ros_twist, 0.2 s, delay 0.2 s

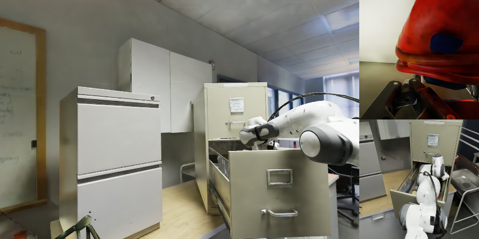R 560 -402 220, -9 -18 -98, 86 -51 2, 58. Camera 45 525 531, 82 -57 3, -57 -82 -2

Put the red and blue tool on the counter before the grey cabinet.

twist: {linear: {x: -0.006, y: 0.032, z: 0.154}, angular: {x: -0.02, y: -0.06, z: -0.01}}
gripper: {position: 0.017}
